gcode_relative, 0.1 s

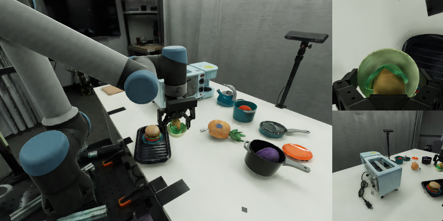R 414 -51 128, 1 0 -100, -96 29 -1, 79. Camera 121 -479 512, 44 75 -50, 85 -53 -5

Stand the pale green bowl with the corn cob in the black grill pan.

G91 G1 X-15.7 Y8.0 Z-7.1 A0.0 B0.1 C-3.4 S39.4
